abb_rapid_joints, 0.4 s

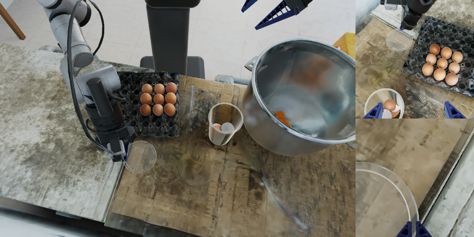R joints -66 -33 51 -53 -58 54 -78, 587 -158 35, 47 17 -87, 33 -94 0, 6. L joints -51 87 -7 -103 123 78 119, 391 181 432, 28 -71 -64, -93 -38 0, 58. Camera 820 17 783, -46 0 -89, 0 100 0
T_ROB_R: MoveAbsJ [-65.9,-33.0,51.2,-52.8,-57.9,54.0,-77.7], vmax, fine, tool0;
T_ROB_R: g_MoveTo 6.1;
T_ROB_L: MoveAbsJ [-51.5,86.5,-7.0,-102.7,123.2,78.1,118.7], vmax, fine, tool0;
T_ROB_L: g_MoveTo 57.7;

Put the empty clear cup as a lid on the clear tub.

T_ROB_R: MoveAbsJ [-69.7,-36.3,51.0,-68.9,-55.1,64.9,-64.8], vmax, fine, tool0;
T_ROB_R: g_MoveTo 0.0;
T_ROB_L: g_MoveTo 58.4;
